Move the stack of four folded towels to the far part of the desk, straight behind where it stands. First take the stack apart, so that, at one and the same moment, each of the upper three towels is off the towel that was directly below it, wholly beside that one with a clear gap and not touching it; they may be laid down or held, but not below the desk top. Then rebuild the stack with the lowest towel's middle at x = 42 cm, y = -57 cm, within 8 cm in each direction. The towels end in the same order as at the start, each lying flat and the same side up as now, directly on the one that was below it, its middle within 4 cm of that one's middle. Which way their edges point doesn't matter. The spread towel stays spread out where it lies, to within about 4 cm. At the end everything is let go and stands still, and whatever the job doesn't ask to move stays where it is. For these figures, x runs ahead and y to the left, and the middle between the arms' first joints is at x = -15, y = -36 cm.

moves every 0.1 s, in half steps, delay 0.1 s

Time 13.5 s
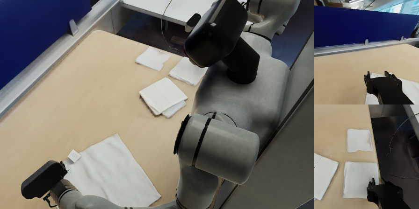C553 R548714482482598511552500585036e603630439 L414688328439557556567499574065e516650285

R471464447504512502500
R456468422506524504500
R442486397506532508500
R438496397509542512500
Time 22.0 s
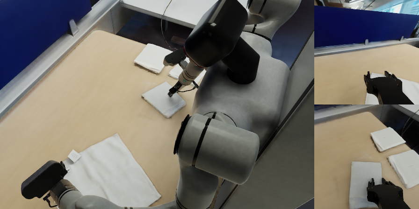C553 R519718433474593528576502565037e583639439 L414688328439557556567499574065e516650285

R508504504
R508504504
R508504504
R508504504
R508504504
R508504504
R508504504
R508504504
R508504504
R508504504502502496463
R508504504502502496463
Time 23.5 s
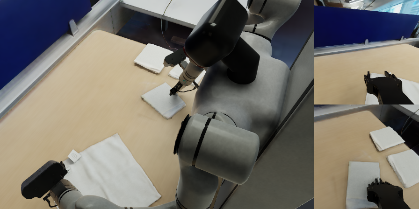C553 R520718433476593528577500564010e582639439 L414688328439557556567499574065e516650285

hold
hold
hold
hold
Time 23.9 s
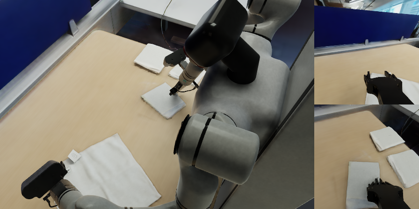C553 R520718433476593529577500564010e581639440 L414688328439557556567499574065e516650285

R478476509
R459450518
R418442536502490502491
R395448550502482502491e419456552
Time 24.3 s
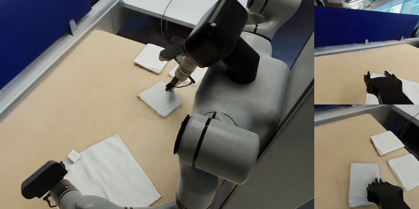C553 R511711437476593528575500566010e574636443 L414688328439557556567499574065e516650285

R377466561502470504491e427448552
R373482563502460502491
R375490563502464502491
R371488561500466504491
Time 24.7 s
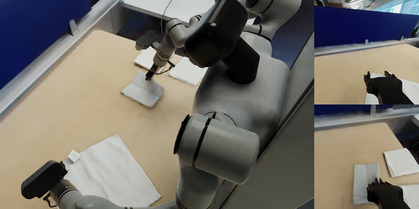C553 R486707449469593521555499584010e559627450 L414688328439557556567499574065e516650285

R373500559500476504491
R375510557500488504491e406486467
R400530533e411500451
R423546516
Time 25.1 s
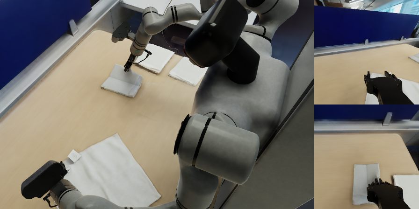C553 R464708461465592518544499590010e545622449 L414688328439557556567499574065e516650285

R452542509
R466530502
R484516497
R494504496
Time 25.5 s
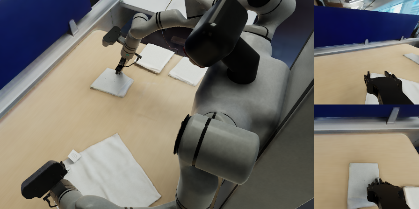C553 R455716464465592518544500590010e533622440 L414688328439557556567499574065e516650285

R496500498
hold
hold
hold
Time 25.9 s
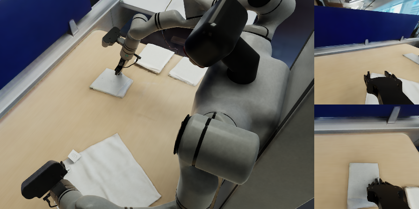C553 R455716463465592517544500590010e532622439 L414688328439557556567499574065e516650285

hold
R500496500500500500528
R500492500500500500528
R519474509500502500522
R541460518502502498506
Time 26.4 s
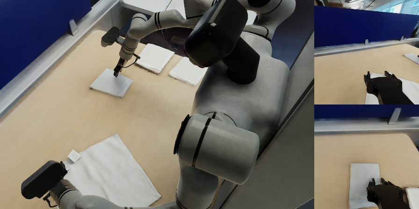C553 R454713461464592516544502590036e537622443 L414688328439557556567499574065e516650285

R588466541504506500500
R621476550504510502500
R637502559506510500500
R625516551504506500500
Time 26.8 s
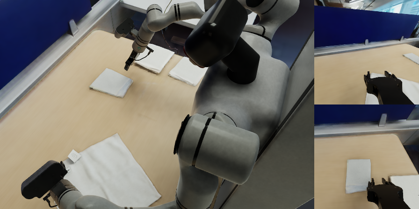C553 R473708468462591519548501588037e554623452 L414688328439557556567499574065e516650285

R590534535
R557544525e548522489
R526538509e519524485
R514534501
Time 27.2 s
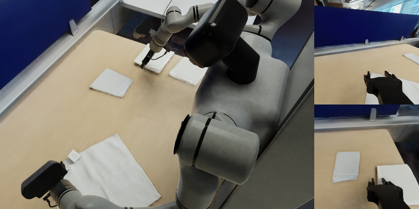C553 R486715473463591520549500587037e567626454 L414688328439557556567499574065e516650285

R502516500
R506508500
R506506498
R506506498
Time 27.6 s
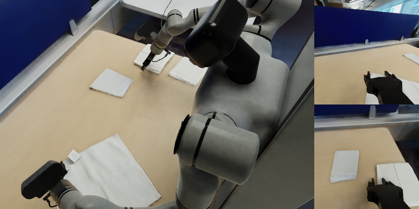C553 R486716473462590520549501587037e567627453 L414688328439557556567499574065e516650285

R508506500
R508506500
R506506500
R506504500
R506504500
R506502500
R504502500
R504502500
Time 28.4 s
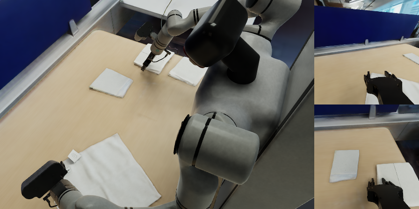C553 R486716473463590520549500587037e567627453 L414688328439557556567499574065e516650285

hold
hold
hold
R502502500500502500463
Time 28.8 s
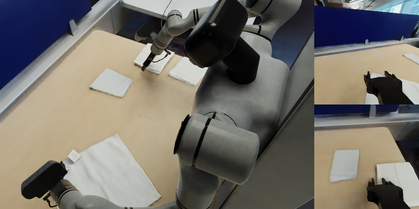C553 R486716473463591520549500587037e567627453 L414688328439557556567499574065e516650285

R502502500500502500463
R496498498500500502476
R488492503502498504492
R490492503502500502492
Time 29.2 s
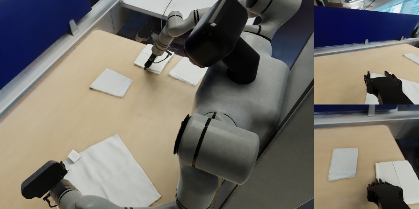C553 R487717473464591520550500587009e568627452 L414688328439557556567499574065e516650285

R492494502502500502492
R494496500
R496498498
hold
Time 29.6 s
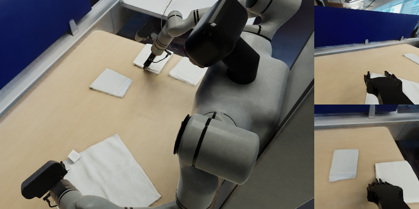C553 R487717473463591521549500587009e567627452 L414688328439557556567499574065e516650285

hold
R488472495
R473444487
R447412479
